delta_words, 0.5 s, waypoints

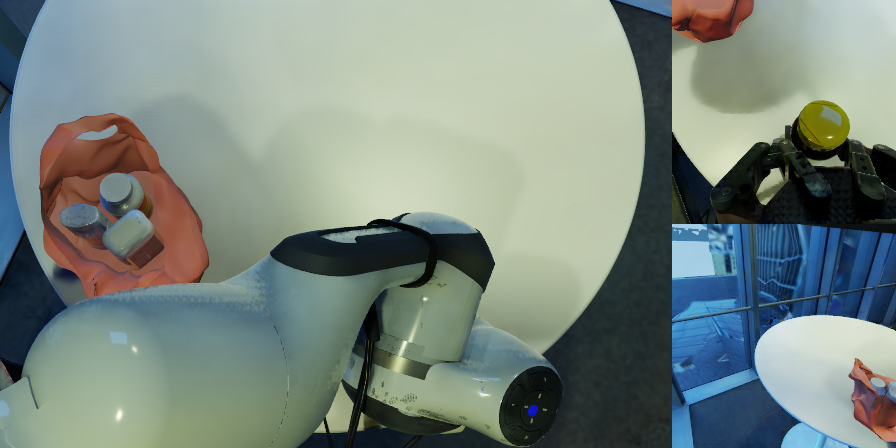R 56 943 157, -31 87 38, 76 -2 65, 50. Camera 1025, 0 96 27, 100 0 0

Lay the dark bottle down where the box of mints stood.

R right 49 up 7 away 69 tipnear 32 cw 1 tipright 26 close 40
